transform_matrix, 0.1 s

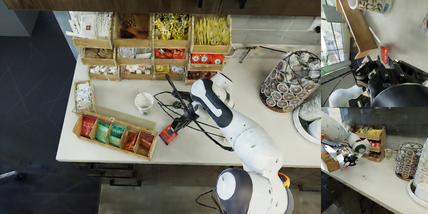R 540 99 48, -48 57 -67, 43 -51 -74, 30. Camera 126 120 1112, 45 4 -89, 10 -100 1
matrix: 0.764 0.431 -0.481 0.540 0.645 -0.510 0.569 0.099 0.000 -0.745 -0.668 0.048; gripper: 0.030

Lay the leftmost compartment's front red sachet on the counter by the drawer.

matrix: 0.753 0.461 -0.470 0.551 0.658 -0.516 0.548 0.064 0.010 -0.722 -0.692 0.071; gripper: 0.036
